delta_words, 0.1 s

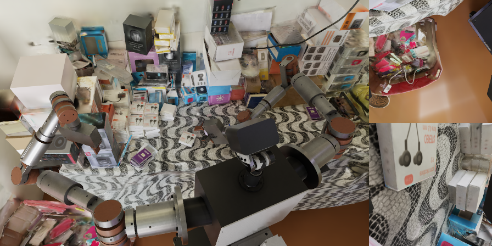R 74 1130 796, -77 56 30, -52 -83 21, 71. L -395 889 560, 2 100 -1, 94 -2 -34, 72. Camera 1210, -1 79 61, 100 1 0

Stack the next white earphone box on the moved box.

R left 13 up 2 away 2 tipnear 1 tipleft 2 open 1
